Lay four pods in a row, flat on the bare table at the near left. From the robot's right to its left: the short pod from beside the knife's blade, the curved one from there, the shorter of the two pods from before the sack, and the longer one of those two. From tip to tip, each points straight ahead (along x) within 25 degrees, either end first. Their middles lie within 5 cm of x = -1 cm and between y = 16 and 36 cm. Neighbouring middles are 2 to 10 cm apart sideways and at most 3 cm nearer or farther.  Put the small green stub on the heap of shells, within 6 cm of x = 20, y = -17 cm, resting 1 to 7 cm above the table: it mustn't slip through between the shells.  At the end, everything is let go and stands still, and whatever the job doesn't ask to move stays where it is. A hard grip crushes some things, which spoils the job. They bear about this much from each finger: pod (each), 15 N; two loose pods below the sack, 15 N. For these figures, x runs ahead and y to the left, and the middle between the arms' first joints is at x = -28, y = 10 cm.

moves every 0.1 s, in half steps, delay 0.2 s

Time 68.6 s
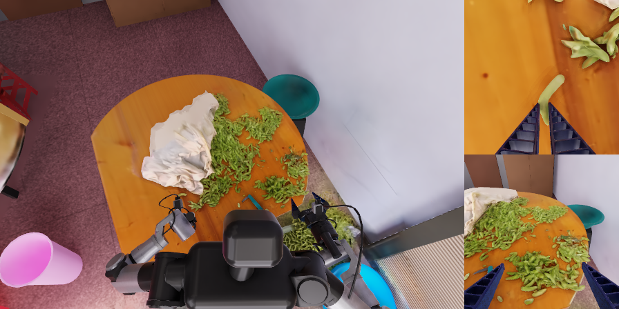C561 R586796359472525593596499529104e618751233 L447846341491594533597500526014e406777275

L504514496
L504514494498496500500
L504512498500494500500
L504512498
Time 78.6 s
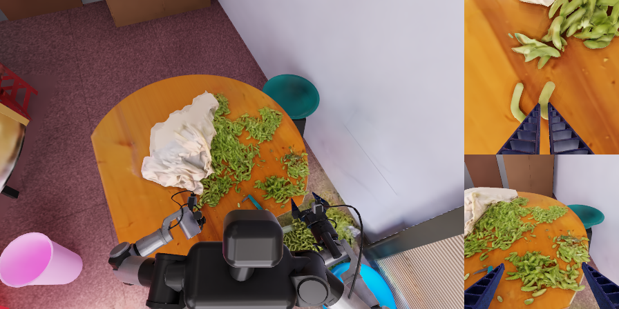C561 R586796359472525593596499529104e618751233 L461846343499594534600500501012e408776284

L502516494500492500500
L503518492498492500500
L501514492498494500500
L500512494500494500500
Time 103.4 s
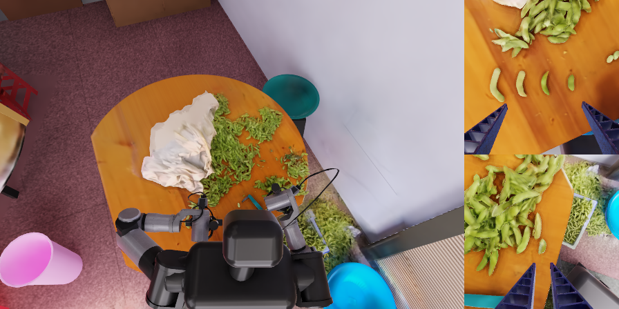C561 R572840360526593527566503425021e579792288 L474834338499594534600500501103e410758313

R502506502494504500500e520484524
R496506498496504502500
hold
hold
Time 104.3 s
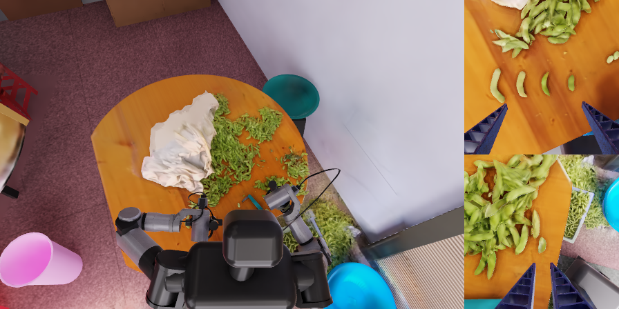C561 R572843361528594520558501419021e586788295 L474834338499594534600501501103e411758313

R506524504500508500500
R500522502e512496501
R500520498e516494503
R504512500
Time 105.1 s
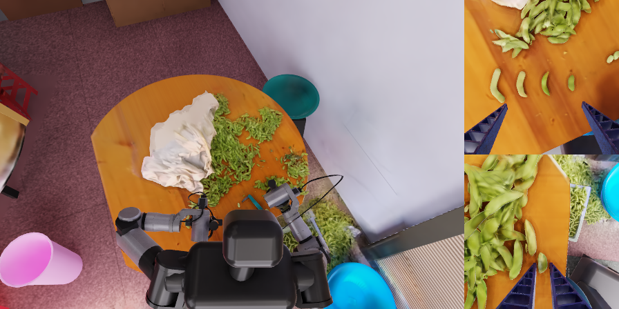C561 R575851362530594517550500414018e586787296 L474834338499594534600501501103e411758313

R498502500500500500495
hold
hold
hold
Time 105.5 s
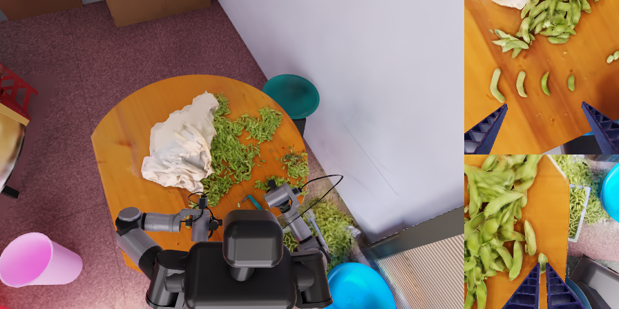C561 R575851362530594517550500414010e586787296 L474834338499594534600501501103e411758313

R498494500
R498486500
R500460500
R502440502
R502458506e517486515
R500486506e513490509
hold
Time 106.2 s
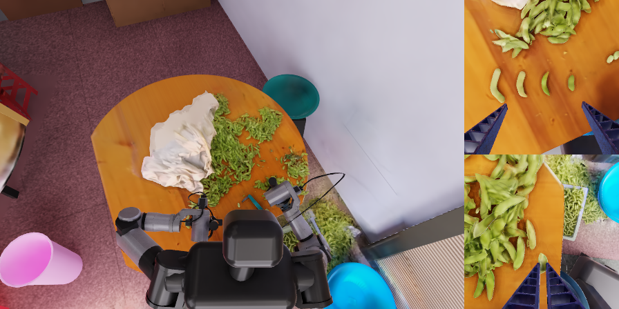C561 R574843362529594517550500413010e587786298 L474834338499594534600501501103e411758313

hold
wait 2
R494484526
R488470549
R485470565
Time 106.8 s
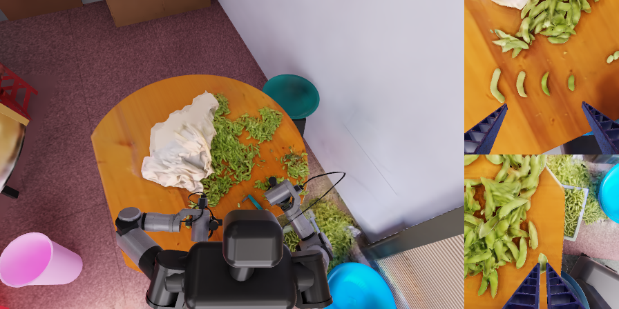C561 R574842364530594517550500413010e587784301 L474834338499594534600501501103e411758313

R487482567
R487486563e488462557
R488494553e490464547
R497500546
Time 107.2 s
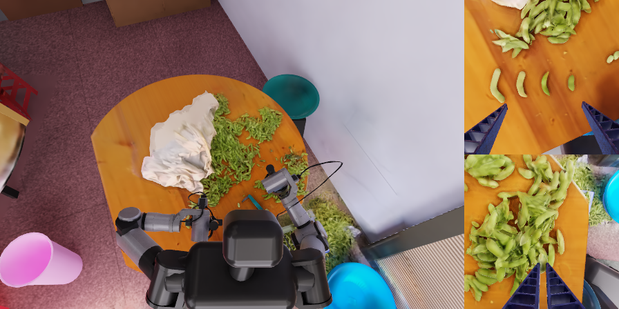C561 R570837377529594517550500414010e583779311 L474834338499594534600501501103e411758313

R493506534
R494504528
R495502516
R497508510
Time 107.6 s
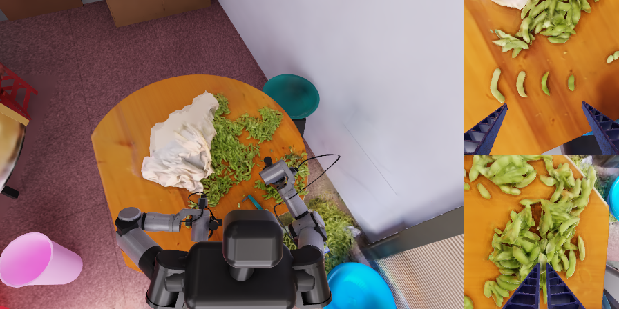C561 R569838385530594517550500413010e580774318 L474834338499594534600501501103e411758313

R497512510e503488510
R499512508e503488510
R503508508
R500512506
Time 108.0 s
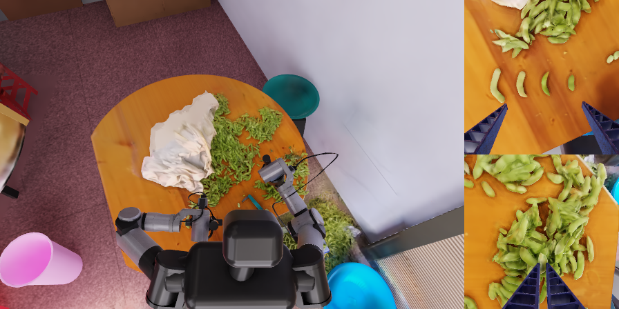C561 R568839387529594517550500414010e579772320 L474834338499594534600501501103e411758313

R498508506
R500506502
R500506502
R500504500500498500507
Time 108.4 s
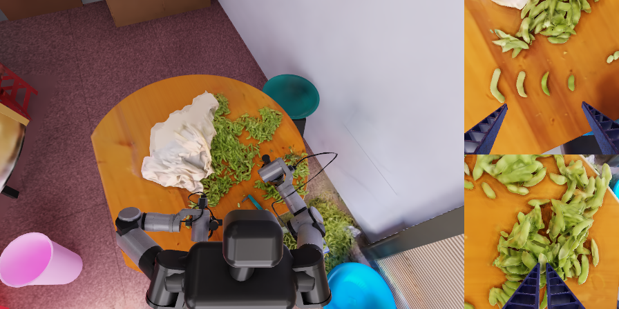C561 R569841388530594517550500413010e578772321 L474834338499594534600501501103e411758313

R500500500500498500507
R500500500500500500505e508492505
Re508492505
hold
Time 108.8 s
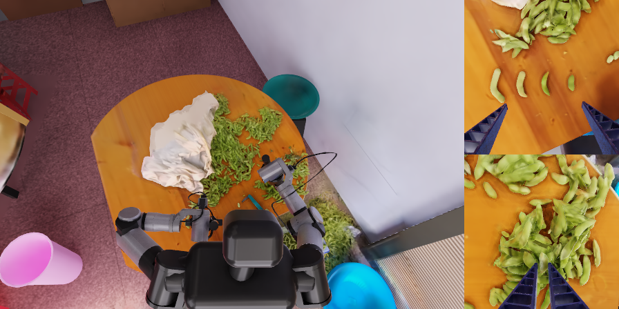C561 R568842389529594517550500414016e578771321 L474834338499594534600501501103e411758313

hold
hold
hold
hold
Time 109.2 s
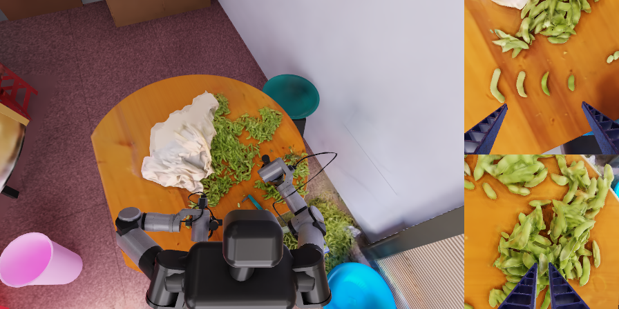C561 R569842389530594518550500414017e579771321 L474834338499594534600501501103e411758313

hold
hold
hold
R500486500
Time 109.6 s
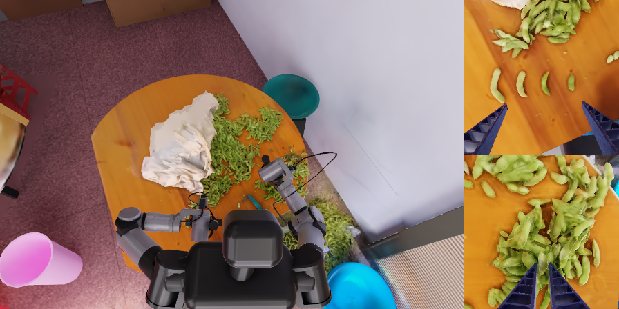C561 R568842388530594517550500414017e580770321 L474834338499594534600501501103e411758313

R500472500
R502454494500500500540
R505446486500500502540
R510444469500500502540
R516448451500500500540
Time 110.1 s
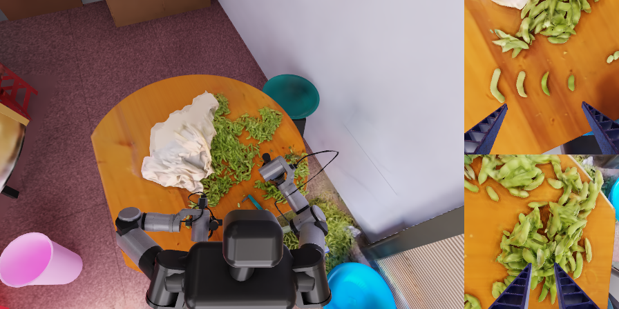C561 R569835387530594517550500414041e582770321 L474834338499594534600501501103e411758313

R510472469500500500540e541492489
R503492490500498500524e524488500
R502498500500498498508
hold
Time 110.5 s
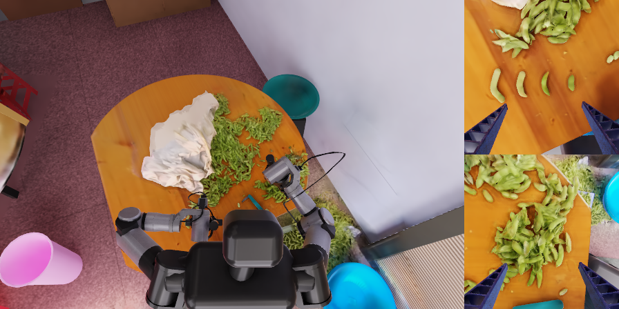C561 R571827381529594517550500413099e588769319 L474834338499594534600501501103e411758313

hold
hold
hold
hold
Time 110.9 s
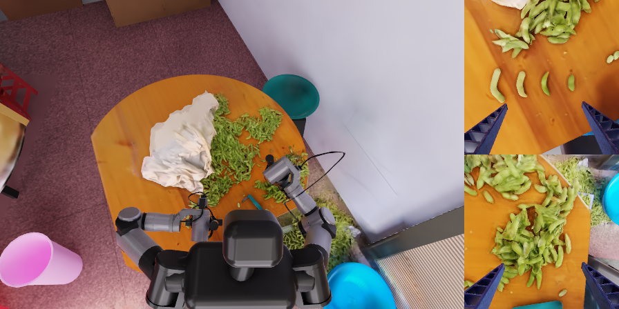C561 R571827381529594517550500414103e589768320 L474834338499594534600501501103e411758313

hold
hold
hold
hold
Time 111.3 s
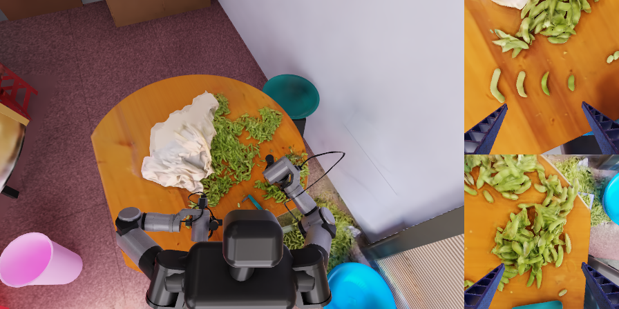C561 R571827381529594517550500414103e589768320 L474834338499594534600501501103e411758313

hold
hold
hold
hold
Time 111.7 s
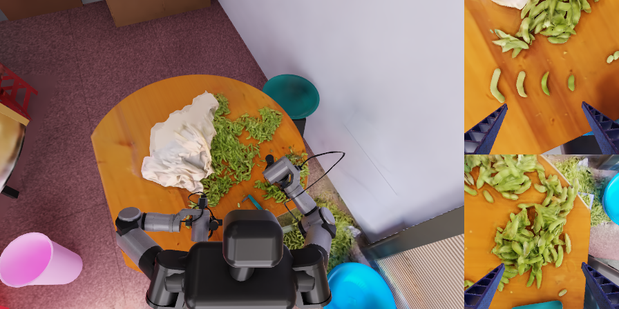C561 R571827381529594517550500414103e589768320 L474834338499594534600501501103e411758313

done
